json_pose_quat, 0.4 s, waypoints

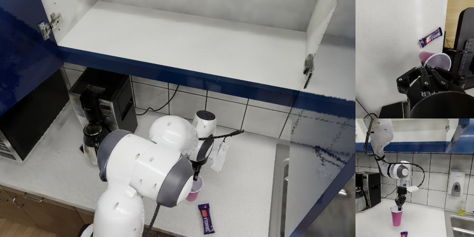R 460 -112 155, -16 3 -99, -98 9 16, 3. Camera -174 -223 1270, 63 18 -76, 28 -96 0
{"arm": {"position": [0.460, -0.112, 0.155], "rotation": [0.051, 0.673, -0.735, -0.065], "gripper": 0.003}}

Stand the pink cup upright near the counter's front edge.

{"arm": {"position": [0.431, -0.030, 0.137], "rotation": [0.053, 0.717, -0.693, -0.050], "gripper": 0.000}}
